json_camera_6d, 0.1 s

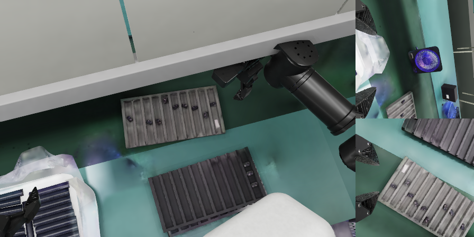R 157 -86 1048, -17 41 90, -67 -72 20, 50. L -412 169 885, 7 -61 79, 100 9 -3, 92. Camera 1128, 0 -30 -95
{"right": {"position": [0.157, -0.086, 1.048], "rotation": [-0.725, 0.565, -0.393, -0.668, -0.716, 0.201], "gripper": 0.050}, "left": {"position": [-0.412, 0.169, 0.885], "rotation": [0.050, -0.790, -0.611, 0.996, 0.085, -0.029], "gripper": 0.092}}

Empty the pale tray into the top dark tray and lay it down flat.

{"right": {"position": [0.119, -0.087, 1.067], "rotation": [-0.548, 0.766, -0.336, -0.834, -0.529, 0.153], "gripper": 0.030}, "left": {"position": [-0.412, 0.169, 0.885], "rotation": [0.050, -0.790, -0.611, 0.996, 0.085, -0.029], "gripper": 0.092}}
